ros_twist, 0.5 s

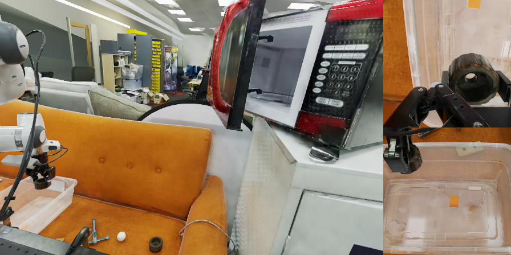R 480 356 190, -1 0 -100, -7 100 1, 60. Camera -123 -446 790, 93 17 -33, 20 -98 8

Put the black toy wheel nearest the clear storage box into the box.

twist: {linear: {x: -0.030, y: 0.061, z: -0.099}, angular: {x: 0.00, y: -0.01, z: 0.00}}
gripper: {position: 0.020}
